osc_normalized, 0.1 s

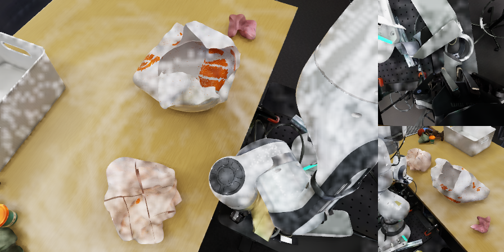R 122 241 -100, -31 -17 -93, 13 97 -22, 41. Camera 240 437 658, 20 -40 -89, -89 -46 1

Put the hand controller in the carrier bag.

[0.021, 0.034, 0.064, 0.004, -0.018, 0.004, 0.98]
